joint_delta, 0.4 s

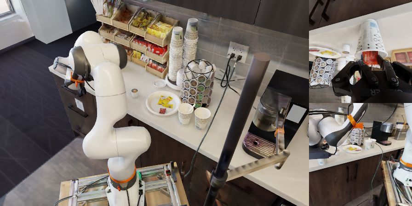R joints -2 28 22 -107 -69 116 126, 658 47 118, 31 -67 -67, 90 43 -1, 46. Camera -578 -31 1022, 73 -14 -67, -19 -98 0

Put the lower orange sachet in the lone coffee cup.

R501497496493500512503460
